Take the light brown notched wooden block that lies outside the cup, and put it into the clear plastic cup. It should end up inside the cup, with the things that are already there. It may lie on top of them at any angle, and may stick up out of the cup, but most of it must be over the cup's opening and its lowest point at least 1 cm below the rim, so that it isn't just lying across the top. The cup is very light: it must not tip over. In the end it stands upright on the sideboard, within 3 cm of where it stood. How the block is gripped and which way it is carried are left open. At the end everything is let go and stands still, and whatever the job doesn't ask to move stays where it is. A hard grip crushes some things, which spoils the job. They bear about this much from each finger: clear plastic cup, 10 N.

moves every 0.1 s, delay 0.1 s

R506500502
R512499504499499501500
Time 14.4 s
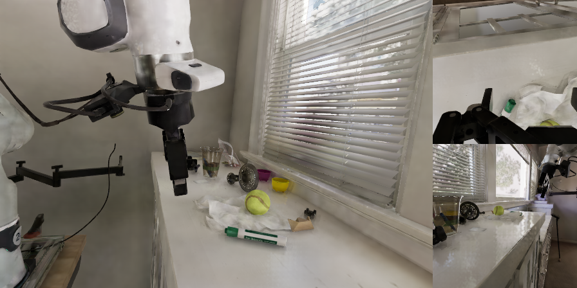C507 R487535357513595527476477594088e363442353

R530498510497498501493
R547496515495497502493
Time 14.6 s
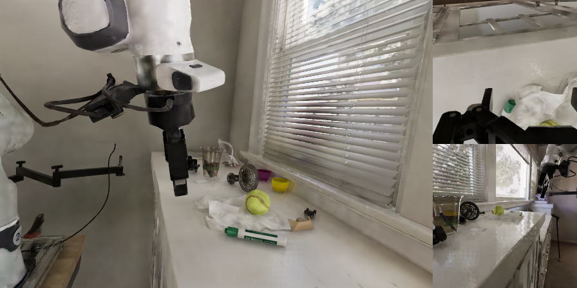C507 R488535357512596527476477594087e364442353

R567495520493496503489
R580496524491496504495
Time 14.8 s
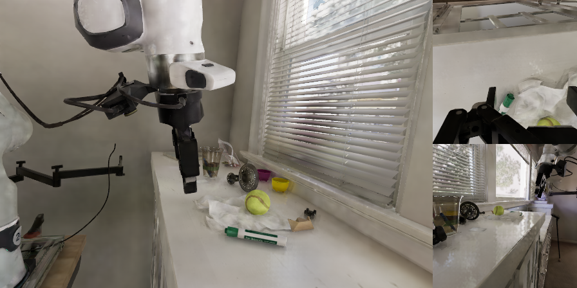C507 R493534359512596525473479594080e369441353

R588498525490495504490
R591500526490495505494
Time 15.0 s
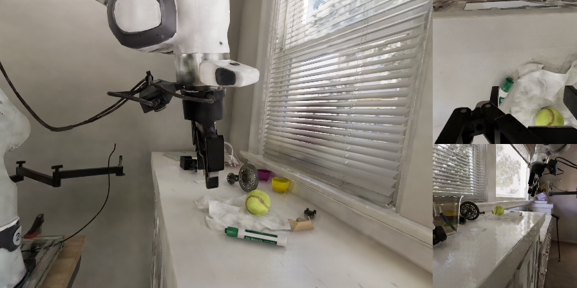C507 R502532363510597521471483594075e379439356

R591500526491495506487
R590499525491496506493
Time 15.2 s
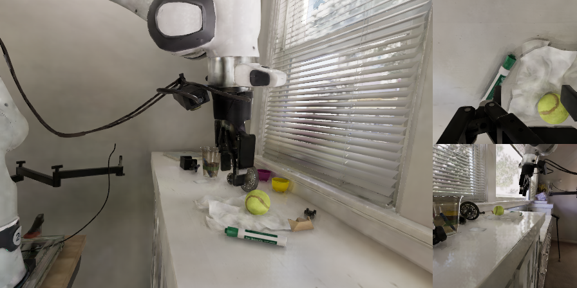C507 R514532367509598516468487594069e392438361

R589499525491495506487
R589501525491495506494
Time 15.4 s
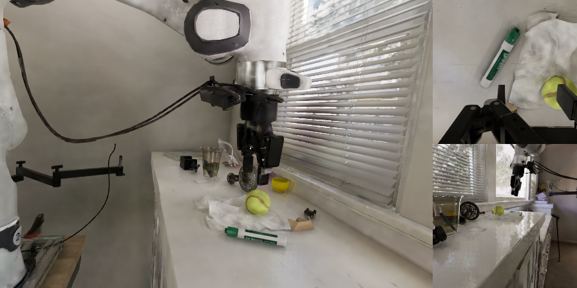C507 R526532371507599512466491594061e404440366

R583508524492495506490
R578515523492495505495
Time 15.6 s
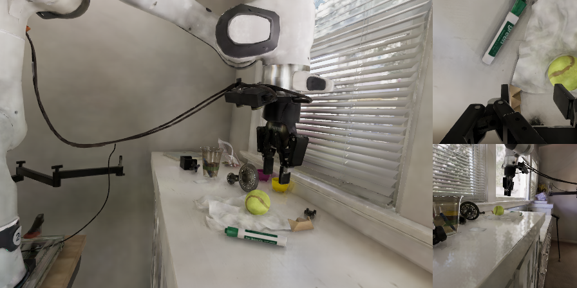C507 R538533374505600507463495593055e416444371

R562523518494496504493
R548528513495497504500
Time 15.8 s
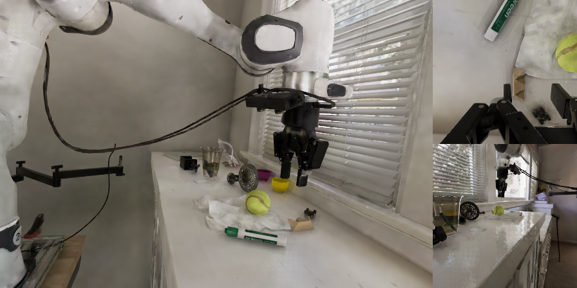C507 R548535378503600503461499592050e426449376

R531523507498498503500
R520516504
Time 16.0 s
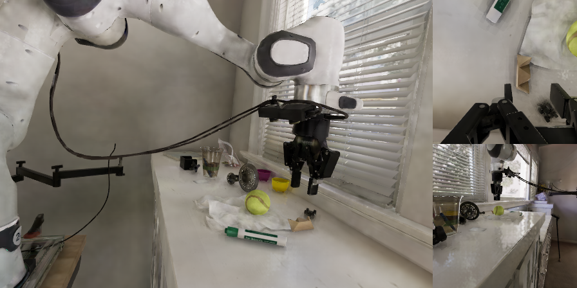C507 R554541380501600499460501592049e434454379

R511505502
R507498502
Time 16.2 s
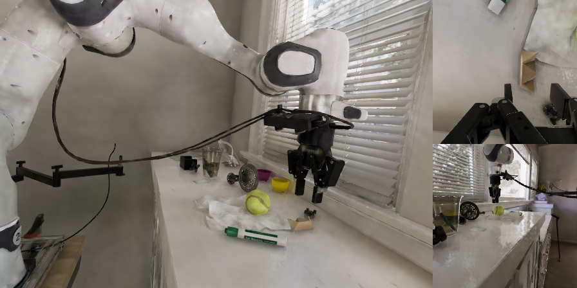C507 R556545380500600498460502592049e437457380

R504494503
R503494504
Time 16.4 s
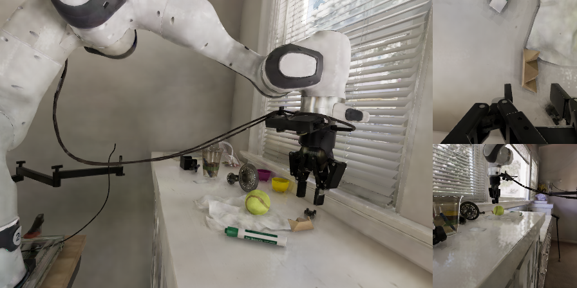C507 R557545379500600498460502592049e438458380

R502495504
R502496504
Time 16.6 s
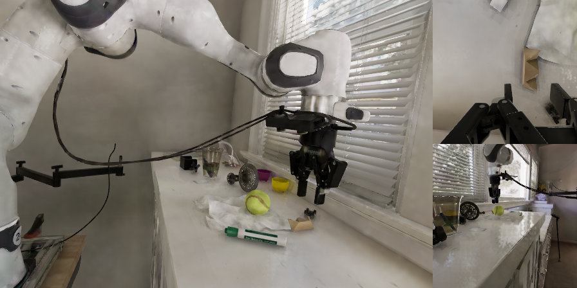C507 R557544380501600498460502592049e438458380

R502497502
R502498501
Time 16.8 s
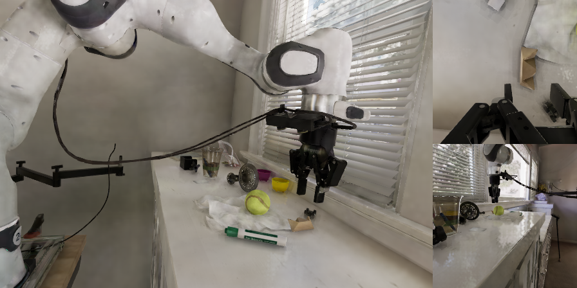C507 R557543380500600499460501592049e438458380

R502500500
hold
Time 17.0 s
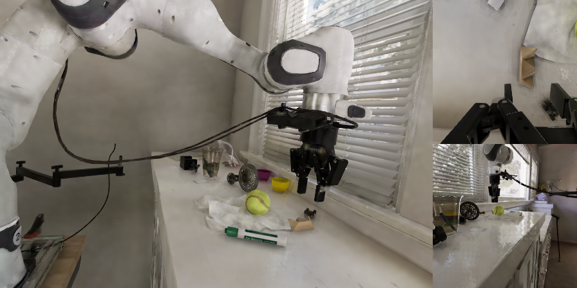C507 R557543380500600500459500591049e438458380

hold
hold
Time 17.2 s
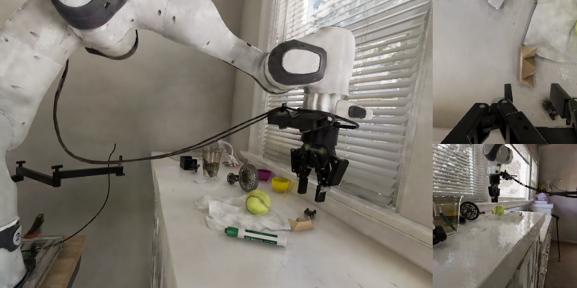C507 R558543380500600500459500591049e438458380

hold
hold
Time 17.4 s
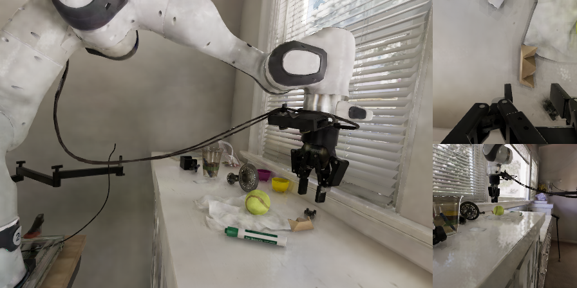C507 R558543380500600500459500591049e439459380

hold
R497513502
R495525503
R493533504
R495528503
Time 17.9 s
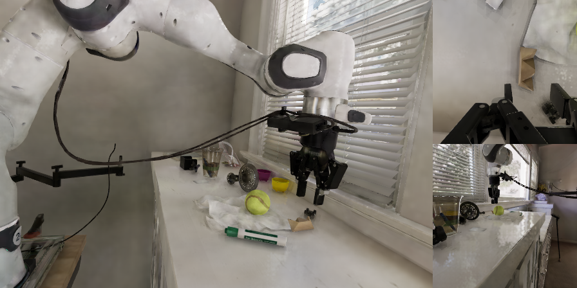C507 R557546381498600500459499591049e439459380

R497525502
R498520501
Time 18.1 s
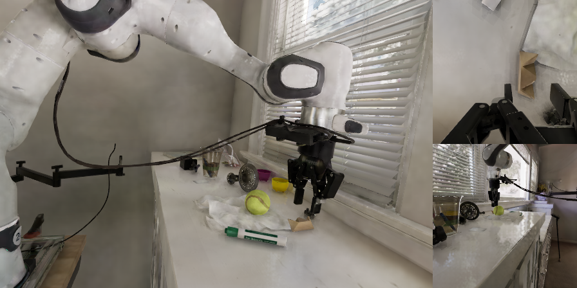C507 R556551381498600500459499591049e440460380

R498518501
R499517501
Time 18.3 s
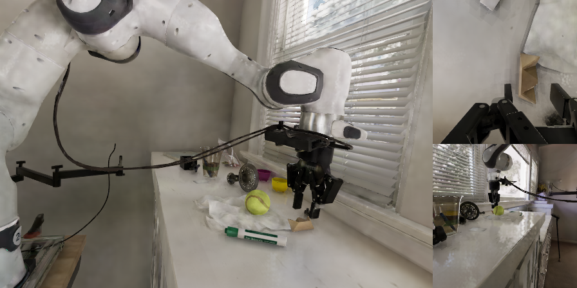C507 R556553381498600500459499591049e440460381

R499515502
R499514502
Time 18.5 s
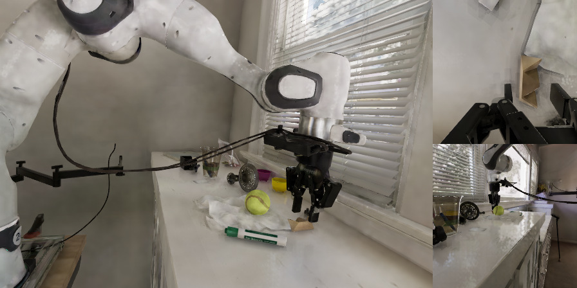C507 R556555381498600500459499591049e440460381

R499513502
R499513501
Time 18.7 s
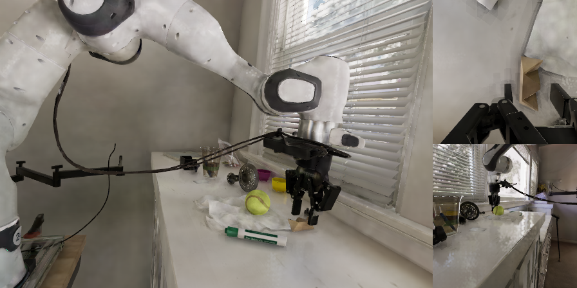C507 R556557381498600500459499591049e441461381

R499513501
R499510501500501497460
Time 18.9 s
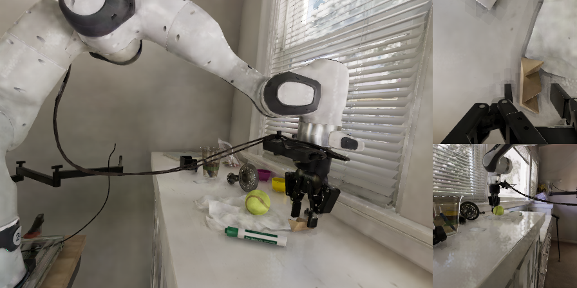C507 R556559381498600500459499591049e441461381

R499507501500501497460
R499504501500501498460
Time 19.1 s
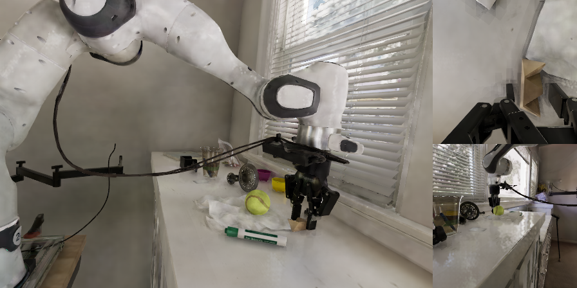C507 R556560381498600500460499591040e441461381

R499503501500500498466
R499503501500500498476
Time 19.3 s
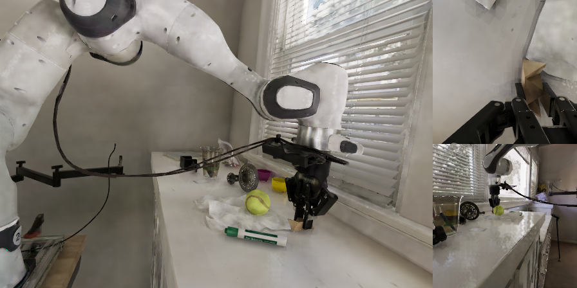C507 R556560381498600500460499591023e441461381

R499503501500500498480
R498503501500500498480
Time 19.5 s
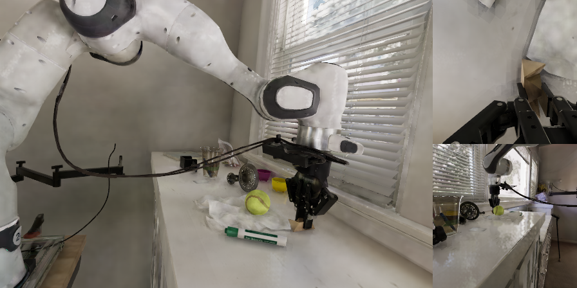C507 R556560381499600500460499591021e441461381

R497503501500500499480
R497503501
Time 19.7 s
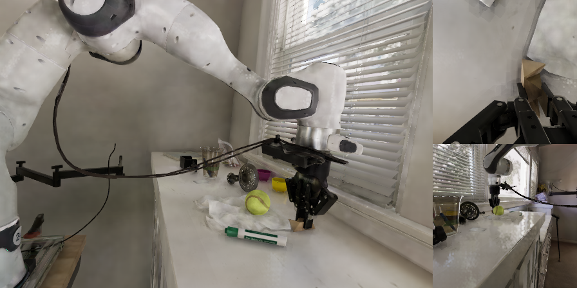C507 R556560381500600500460500592021e441461381

R497503501
R497503501
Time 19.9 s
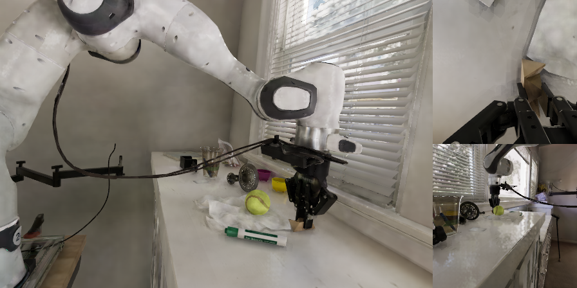C507 R556560381501600500460500592021e440460381

R497503501
R497503501
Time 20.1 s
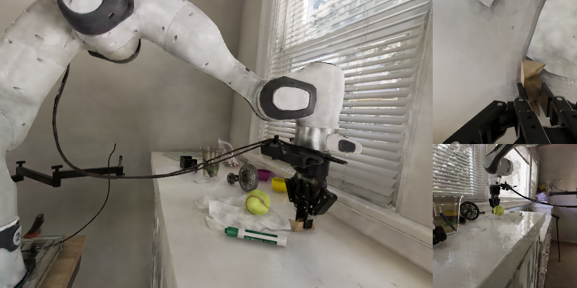C507 R556560381501600500460500592021e440460381

R497503501
R497503501
R497503501
R497503501
R497503501
R497503501
R497503501
R497503501
R497503501
R497503501
R497503500
R497503500
R497495501
R497488501
R494468506
R492447509
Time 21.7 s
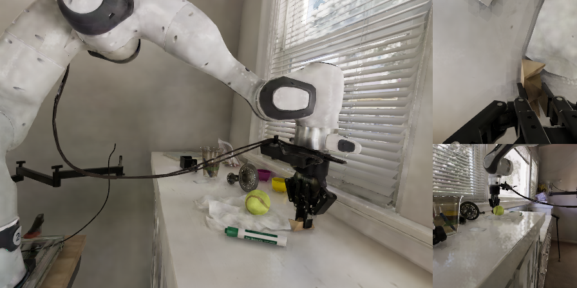C507 R556560382501600500459500591021e440460381

R486424517
R483408522
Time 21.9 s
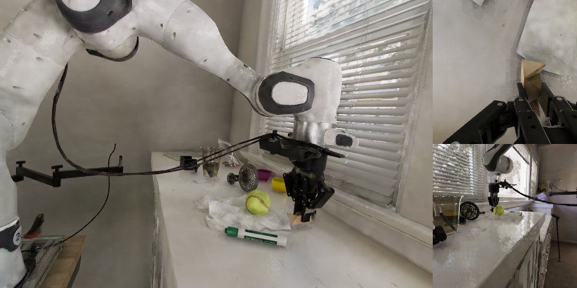C507 R555555385501600502458499591021e438458381

R475410533498502501490
R469418541496502501490
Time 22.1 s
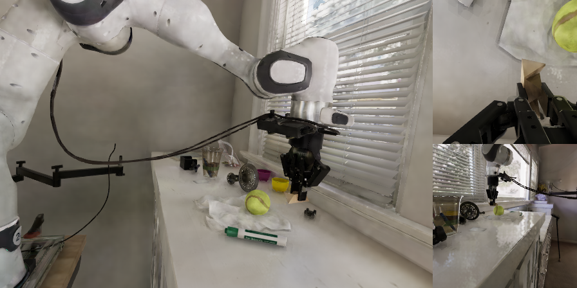C507 R553543390501600503458497591021e434455381

R462439552496502501490
R459456559495502502490
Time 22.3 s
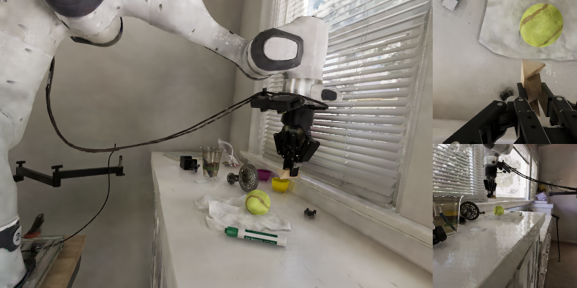C507 R548532398501600504458497591021e429451381

R455474563496503502490
R453485563496503502490
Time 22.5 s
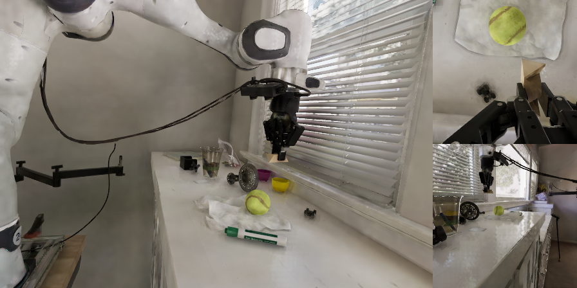C507 R542526410501600504458497591021e424449383

R452491562496503501490
R453492562496502500490
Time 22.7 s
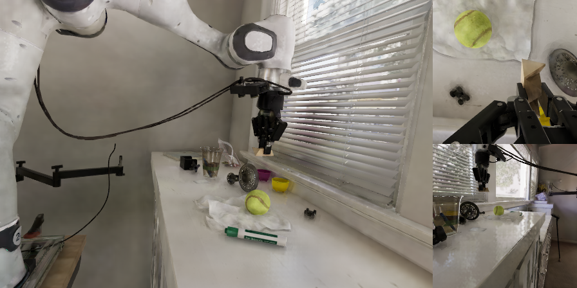C507 R535526422499600504458497591021e421448384

R455491562496502499490
R458490563496503498490
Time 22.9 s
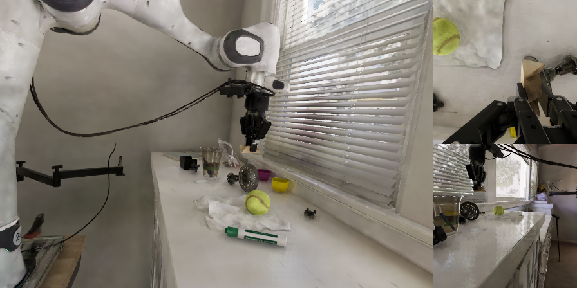C507 R527526434498600503458496591021e418447386

R460490563496503498490
R462491563497503497490
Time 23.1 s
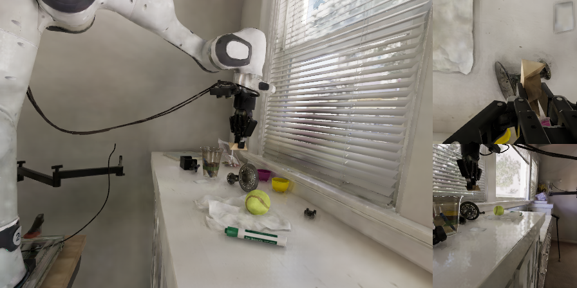C507 R519527446497600502458497591021e415446388

R466491560497503497490
R470491556497503497490
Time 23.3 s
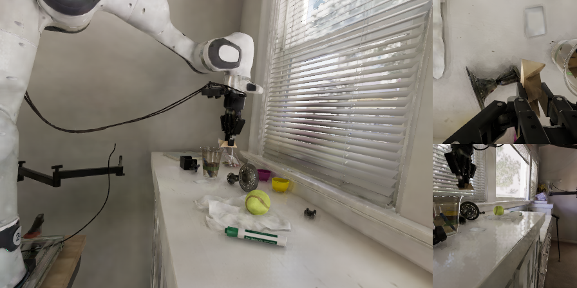C507 R512527458497600502458497591021e414446390

R478491545497503497490
R486491537497503497490
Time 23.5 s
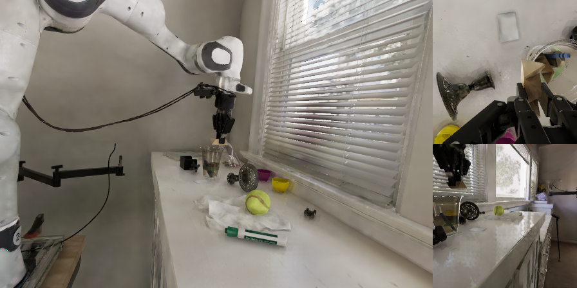C507 R504527467497600502458497591021e412446392

R497491525497503497490
R504491516497503497490
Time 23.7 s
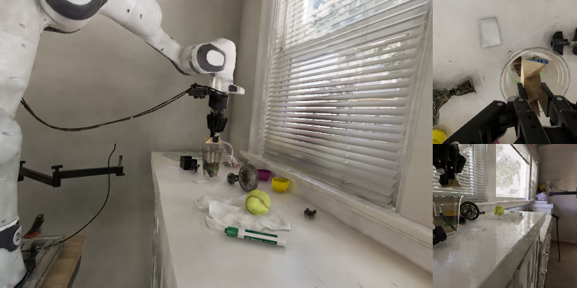C507 R499527473497600502458497591021e411446393

R511491507497503497490
R514490502497502497490
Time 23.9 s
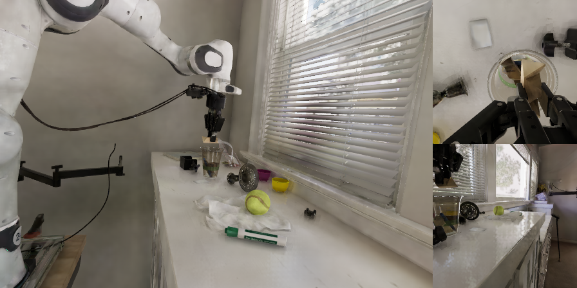C507 R498527476497600502458497591021e411446394

R515490499497502497490
R515489499497502497490
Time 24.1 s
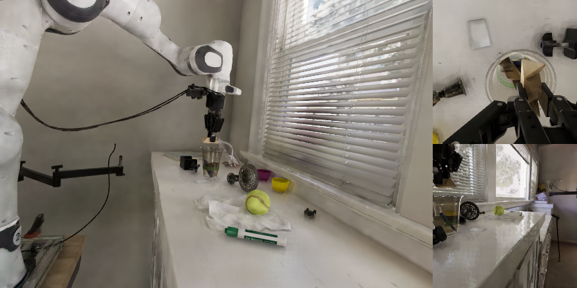C507 R498528477497600502458497591021e411447394

R514489499497502497490
R514489498497502497490
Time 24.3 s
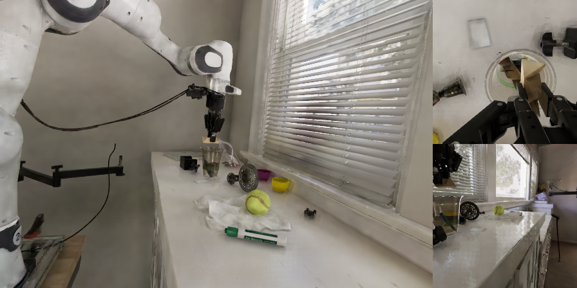C507 R498527477497600502458497591021e412447394

R512490499497502498490
R508492499
